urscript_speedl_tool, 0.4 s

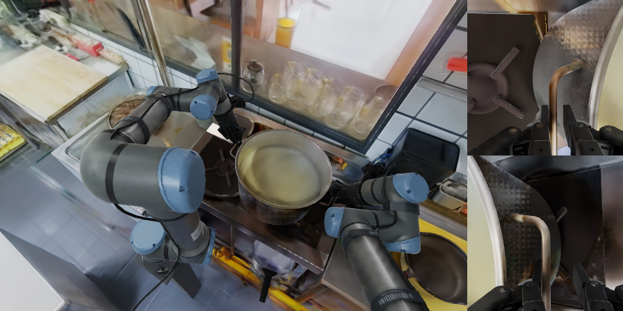R 362 821 414, -25 90 36, 76 42 -50, 32. L 18 805 645, 36 91 -22, 76 -42 -49, 16. Camera 1006, 0 81 59, 100 0 0

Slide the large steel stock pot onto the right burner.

speedl(in_tool([0.001, 0.007, -0.003, 0.00, 0.00, 0.00]), a=5) # right
rq_move(162) # right
speedl(in_tool([-0.001, 0.006, 0.005, 0.00, 0.00, 0.00]), a=5) # left
rq_move(210) # left
